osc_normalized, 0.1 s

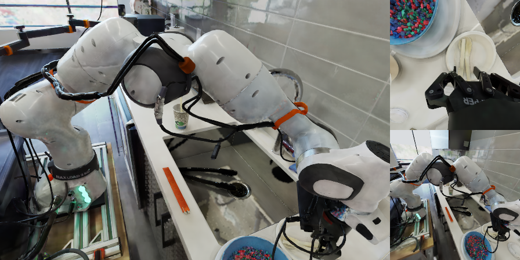R 590 -435 206, -1 2 -100, 64 77 1, 56. Camera 125 -607 806, 33 75 -57, 93 -37 5

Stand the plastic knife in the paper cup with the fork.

[-0.001, 0.000, -0.004, 0.000, 0.000, 0.000, -0.27]
